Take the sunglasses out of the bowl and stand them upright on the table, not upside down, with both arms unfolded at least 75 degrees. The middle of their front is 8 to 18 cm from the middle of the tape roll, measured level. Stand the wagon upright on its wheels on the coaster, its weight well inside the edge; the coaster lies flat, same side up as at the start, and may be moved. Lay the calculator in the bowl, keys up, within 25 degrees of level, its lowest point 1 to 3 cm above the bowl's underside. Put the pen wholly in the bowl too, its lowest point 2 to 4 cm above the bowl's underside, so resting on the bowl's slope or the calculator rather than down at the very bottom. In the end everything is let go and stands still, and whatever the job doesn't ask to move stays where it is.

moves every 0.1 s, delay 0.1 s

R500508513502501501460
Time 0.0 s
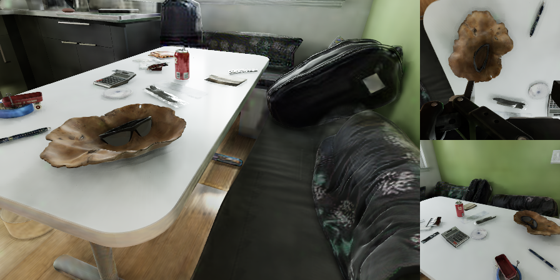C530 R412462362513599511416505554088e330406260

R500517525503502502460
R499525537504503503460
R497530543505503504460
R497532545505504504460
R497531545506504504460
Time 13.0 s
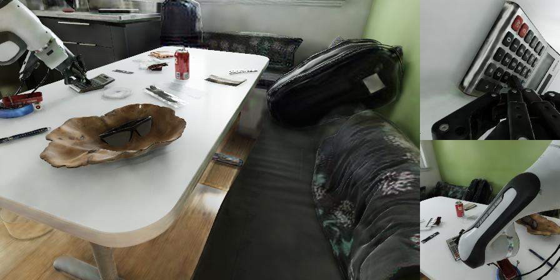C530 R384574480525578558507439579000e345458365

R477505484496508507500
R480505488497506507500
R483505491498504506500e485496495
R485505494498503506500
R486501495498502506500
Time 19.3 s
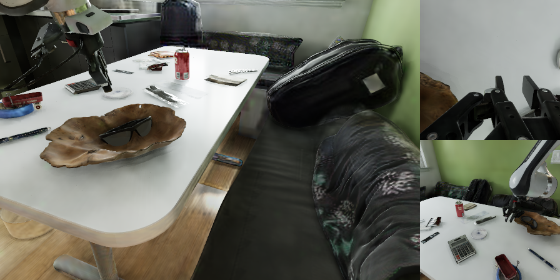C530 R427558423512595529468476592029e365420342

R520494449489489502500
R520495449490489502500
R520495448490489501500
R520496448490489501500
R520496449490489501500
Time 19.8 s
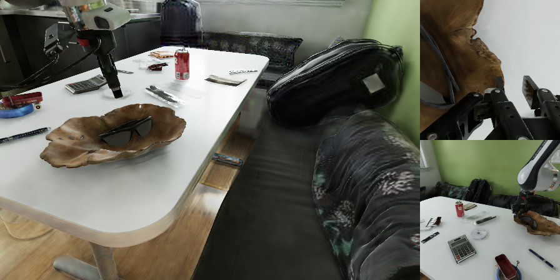C530 R438557409511597520456486589029e369418339

R520497450490489502500
R520497450490489502500
R511497461492492502500
R508499464492493502500
R506500467493493502500
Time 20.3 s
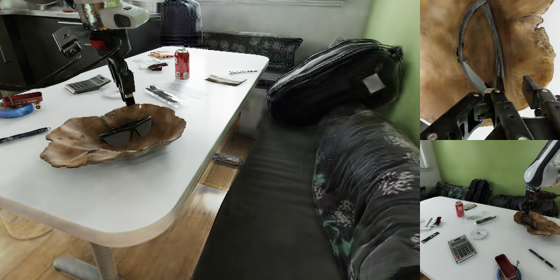C530 R449557396510599513446495584029e373417336

R506501468493494502500
R504500471494495502500
R503503473494496502500
R501505476494496502500
R500507477494497501500
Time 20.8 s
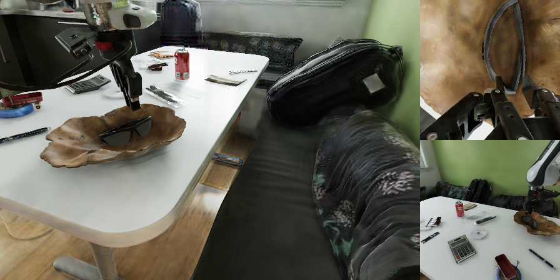C530 R454557390510599509440498580029e375417336

R500508478494497501500
R500508479494497501500e506499497
R501508479494497501500e506500497
R501507480495498501500
R501506482495498501500
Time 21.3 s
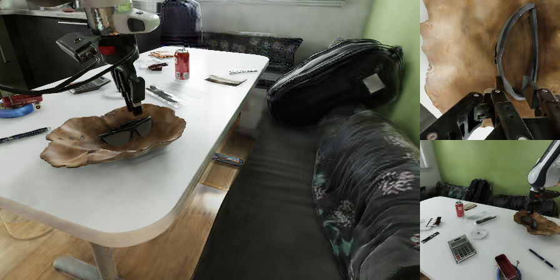C530 R455559386510599507437501578029e376418336

R499505486496499501500
R497504488496499501500
R496503490497499501500
R496503490497499501500
R497502490497500501500
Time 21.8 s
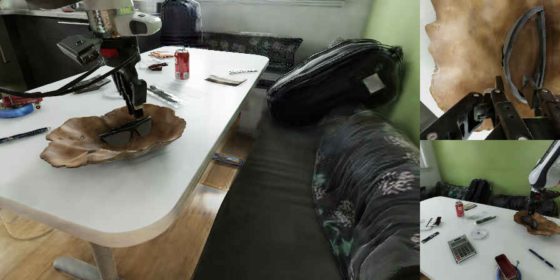C530 R456560385510599506436502577029e377418336

R497502490497500501500
R497502491497500501500
R496501493
R496500496
R497499498
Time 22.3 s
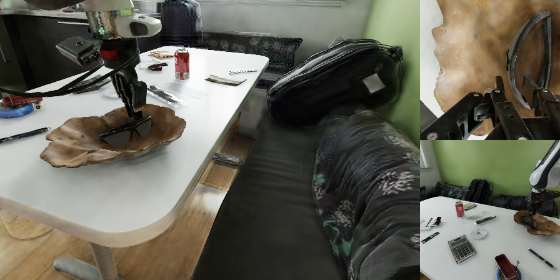C530 R456561382509600503435504576029e378418336

R498498499
R498498500
R499498500
R499498500
R499498500
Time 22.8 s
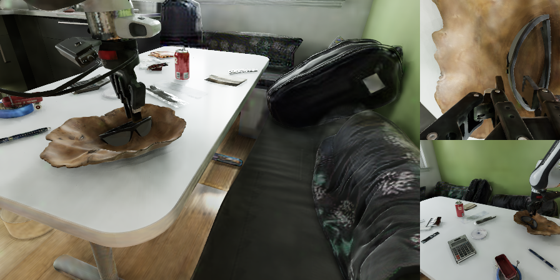C530 R456561382509600502436504577029e378418335

R499498500
R499498500
R499498500
hold
hold
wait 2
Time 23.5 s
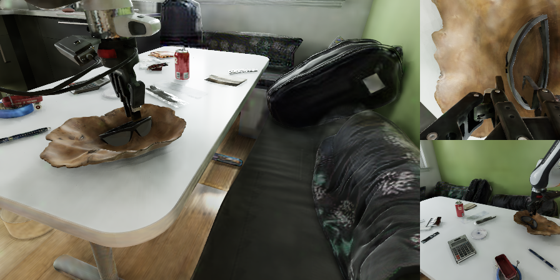C530 R455561382509600503436503577029e377418335

hold
R498508499502500499500
R497515498504500499500
R498520498504500499500
R500523500504500499500
R505521501503500498500
R507520502502500498500
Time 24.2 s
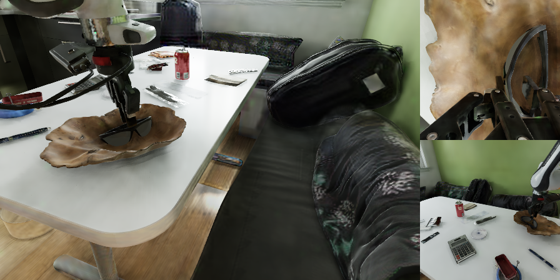C530 R453564381508600504436502577029e378418335

R508517503
R508515503
R509513504503499498500
R510511504503499498500
R510510504502500498500
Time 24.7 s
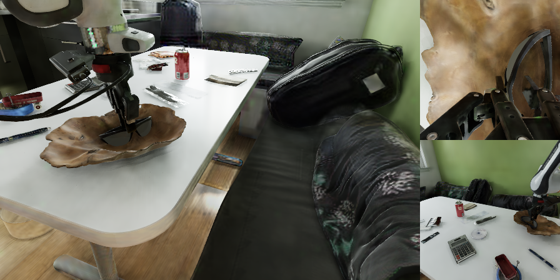C530 R452567380508600504436502577029e379419336

R510510504
R509509505
R509509505
R508509504
R507507503
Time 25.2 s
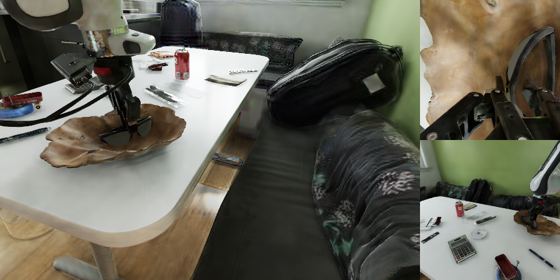C530 R453569381509599505436502577029e380420337

R505504502501500500471
R502501502501500500471
R500499501501499500474
R499497501500499500484
R498498500500500500491
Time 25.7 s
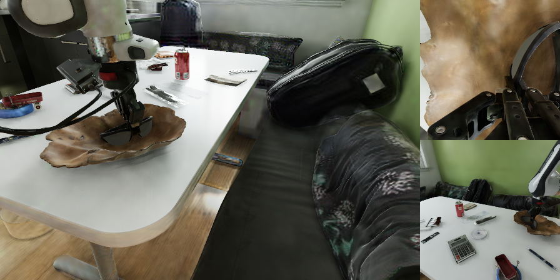C530 R455571381510599506436502577008e382422339

R498498500500500500492
R498498499500500500492
R498498499
R498498499
R498498499
R498498499
R497488499500501500492
R497477499500503501492
R488468502498510501492
R478462504497517503492
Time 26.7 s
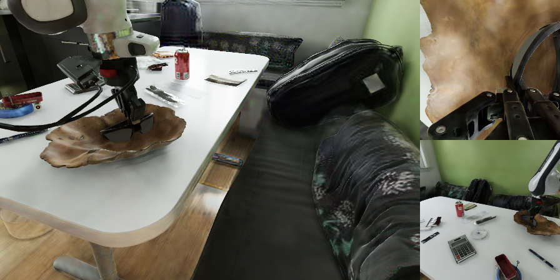C530 R456569382511599507436502577008e381422338

R464465509496522503492
R455471511496524504492
R451479511495525504492
R452485510494526504492
R454489509494526503492
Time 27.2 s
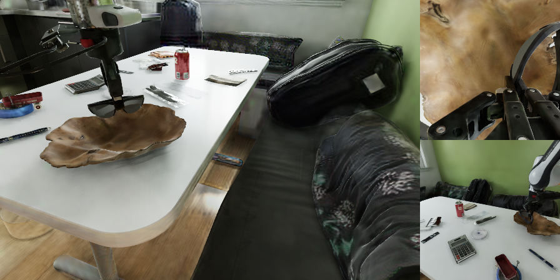C530 R444557389508600502459502591008e369415335

R456491509494526502492
R457492510494526502492
R457493510494526502492
R458494511494526502492
R459495513494526502492
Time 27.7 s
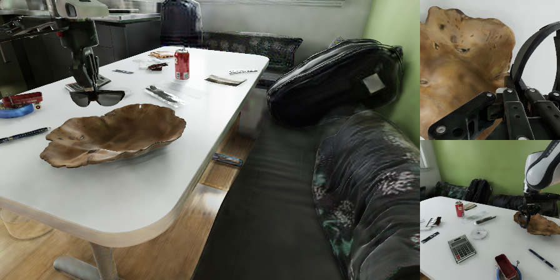C530 R426555395504600496490505599008e360414335

R460496514494526502492e487500501
R461497516494526502492e488502503
R461499517494526501492
R461501518494526501492
R460505519494526501492
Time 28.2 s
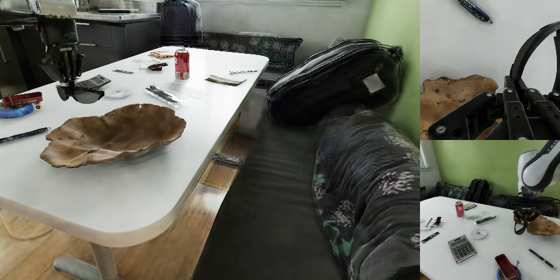C530 R409555401498600491520509597008e354414335

R460509520494526501492
R474509515495520501492
R478512514495518501492
R481513513495518501492
R481513513495517501492
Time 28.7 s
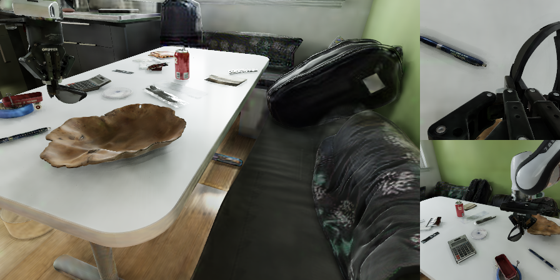C530 R396557407493599489544513589008e350416338

R485511511495513500492
R488512509496511500492
R491513508496511500492
R492513506496510500492
R494513506496509500492
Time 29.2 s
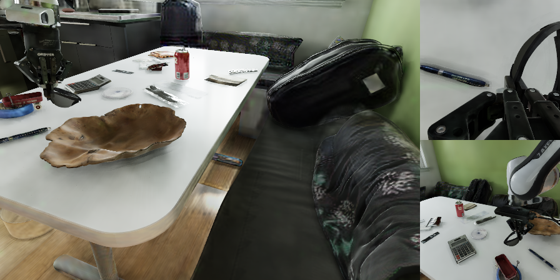C530 R390561409490599487555516582008e348419341

R494512506497509500492
R494512506497508500492
R494511506497508500492
R495510506497508500492
R497508505497506500492
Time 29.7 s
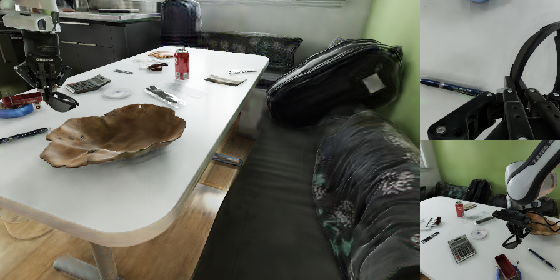C530 R388564410489599487562517577008e347421343

R498506504497505500492
R499504504497503501492
R499503503498503501492
R499503503498503501492
R500503503498503500492
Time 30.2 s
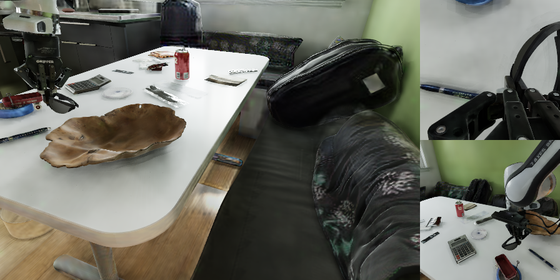C530 R388565411489598487563517575007e346422344

R501503502498502500492
R501502502
R502502501
hold
hold
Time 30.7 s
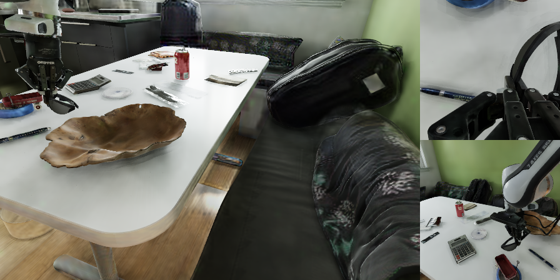C530 R387567411488598485565519574007e346424345

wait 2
R499498499
R499498499
R499498499
R499498499
R499498499
R499498499
R499498499
R499498499
R498498499
R498499499
